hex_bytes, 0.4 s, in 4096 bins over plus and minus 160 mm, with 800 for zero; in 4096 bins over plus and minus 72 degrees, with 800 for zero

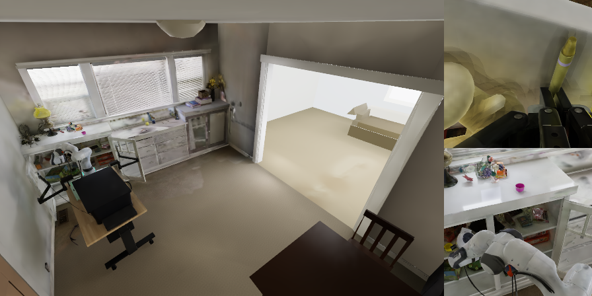R -2537 1827 2629, -54 75 39, -58 1 -82, 6. Camera 1842, 0 51 86, 100 0 0

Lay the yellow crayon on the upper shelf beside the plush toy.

80A7917E6800800800FF4
